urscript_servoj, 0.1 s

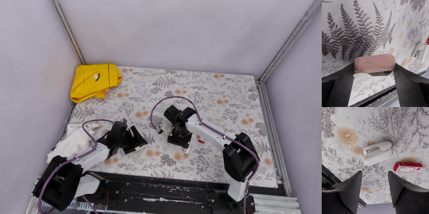R joints 44 110 85 -65 0 -32, 246 -86 84, 1 1 -100, 97 -23 1, 48. L joints -21 74 23 -2 17 -56, 230 143 38, 46 -46 -76, 31 -72 62, 65. Camera -106 25 987, 52 3 -86, 8 -100 2
servoj([0.7724, 1.9145, 1.4783, -1.1331, -0.0067, -0.5602]) # right
rq_move(121) # right
servoj([-0.3680, 1.2886, 0.4078, -0.0381, 0.2967, -0.9717]) # left
rq_move(74) # left

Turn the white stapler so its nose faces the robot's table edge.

servoj([0.7294, 1.9303, 1.5293, -1.1821, -0.0042, -0.3139]) # right
rq_move(137) # right
servoj([-0.4328, 1.3089, 0.3587, 0.2802, 0.3453, -0.8463]) # left
rq_move(93) # left
